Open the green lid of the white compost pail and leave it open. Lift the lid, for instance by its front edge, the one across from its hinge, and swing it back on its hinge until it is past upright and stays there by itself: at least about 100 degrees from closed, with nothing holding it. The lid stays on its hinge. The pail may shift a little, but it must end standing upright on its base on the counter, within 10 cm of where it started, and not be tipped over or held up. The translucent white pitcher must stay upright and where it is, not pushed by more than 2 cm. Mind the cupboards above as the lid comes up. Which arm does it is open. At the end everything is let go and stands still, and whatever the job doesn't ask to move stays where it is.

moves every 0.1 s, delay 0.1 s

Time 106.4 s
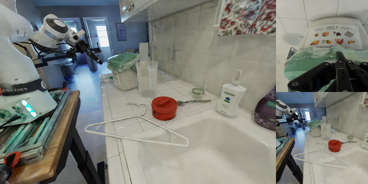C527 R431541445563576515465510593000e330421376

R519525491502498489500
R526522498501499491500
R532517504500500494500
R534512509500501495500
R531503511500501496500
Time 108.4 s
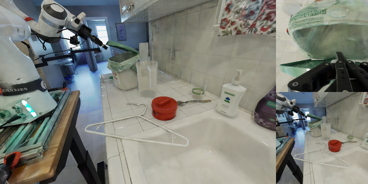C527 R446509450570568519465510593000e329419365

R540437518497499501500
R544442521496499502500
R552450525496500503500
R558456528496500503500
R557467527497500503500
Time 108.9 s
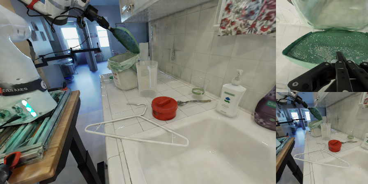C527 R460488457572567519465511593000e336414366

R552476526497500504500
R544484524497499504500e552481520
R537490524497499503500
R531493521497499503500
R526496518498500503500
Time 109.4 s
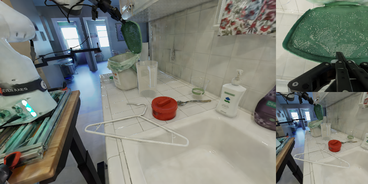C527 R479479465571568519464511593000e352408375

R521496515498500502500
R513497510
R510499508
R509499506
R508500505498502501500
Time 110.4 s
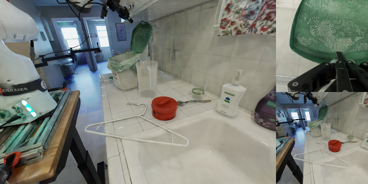C527 R490478472570569520463511592000e365406380

R502500501498502501500
R500500500498502501500
R499500499497502501500
R498500498497501501500
R498500498497501501500
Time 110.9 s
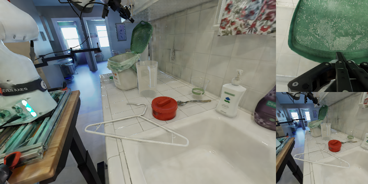C527 R491478473570569519464511592000e367405381

R498500498
R498500499
hold
hold
hold
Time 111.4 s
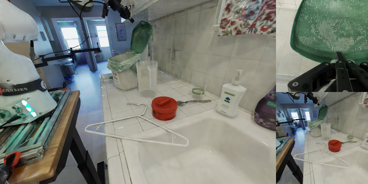C527 R491478472570570517465512593000e367405381

hold
hold
hold
hold
hold
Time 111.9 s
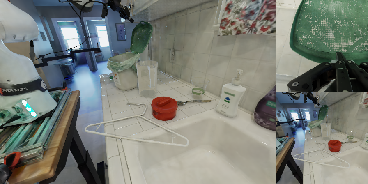C527 R491478473569570517464513592000e367405380

R493499496500500500540
R485498494501500500540
R469497488501500500540
R457497482500501500540
R452495478500502499540
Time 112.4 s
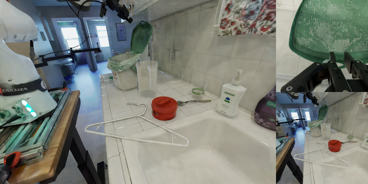C527 R485477472568571519462512592033e363405377

R453492476500502498540
R463492477500503497540
R473493478500503497537
R485496482501503497527
R493498486501502498518
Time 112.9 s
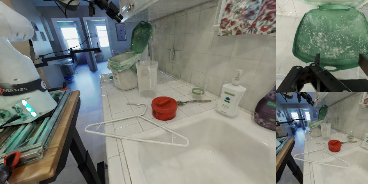C527 R472476468568571518462513592076e352407371

R498499489501502499509
R500500492
R500500493
R499500494
R499499495
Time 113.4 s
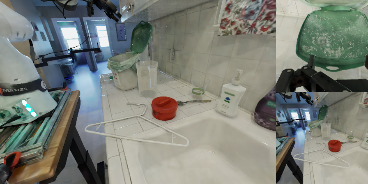C527 R471475466569570517464513592089e349408370

R499498497
R499498499
hold
hold
R500501502
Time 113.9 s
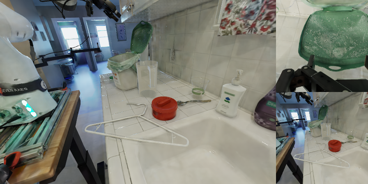C527 R471475465570570517465513593089e347409370

R500501502
R500501503
R500501503
R500501502
R500501502
R500502501
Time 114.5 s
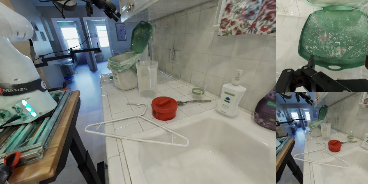C527 R471475465570570517465513593089e347409370

R500502501
R500502501
R500501501
hold
hold
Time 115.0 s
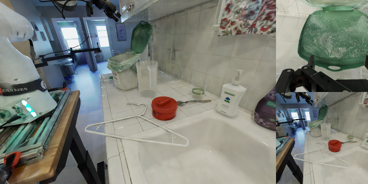C527 R471475465570570517464512593089e347409370

hold
hold
hold
hold
hold
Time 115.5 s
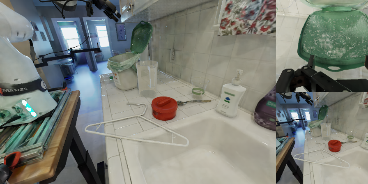C527 R471475465569570517464512593089e347409370

done
